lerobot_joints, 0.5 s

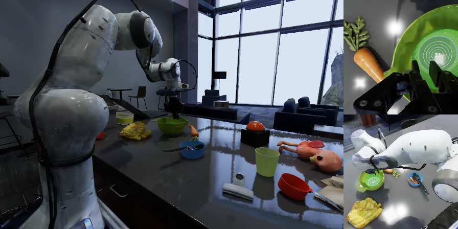R joints 14 31 6 -86 -8 115 22, 656 206 116, -3 -9 -100, -1 100 -9, 19. Camera -110 -447 345, 73 65 -21, 67 -75 -2
{"j1.pos": 14.1, "j2.pos": 30.9, "j3.pos": 6.1, "j4.pos": -86.4, "j5.pos": -8.5, "j6.pos": 115.3, "j7.pos": 21.9, "grip.pos": 23}

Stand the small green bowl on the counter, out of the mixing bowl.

{"j1.pos": 14.7, "j2.pos": 32.2, "j3.pos": 5.6, "j4.pos": -84.8, "j5.pos": -9.7, "j6.pos": 115.7, "j7.pos": 23.6, "grip.pos": 22}
